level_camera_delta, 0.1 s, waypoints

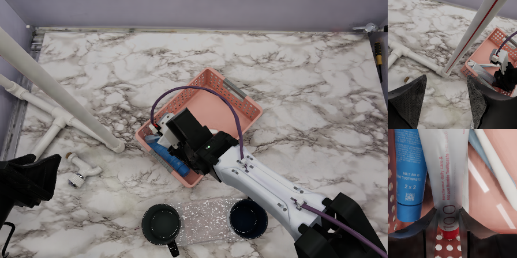R 1 726 182, -29 91 28, 58 -7 81, 27. L -280 475 114, 15 27 95, 95 -29 -7, 55. Camera 756, 0 94 34, 100 0 0

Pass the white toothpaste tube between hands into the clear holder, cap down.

R500492498501501499473 L519492500494508497499
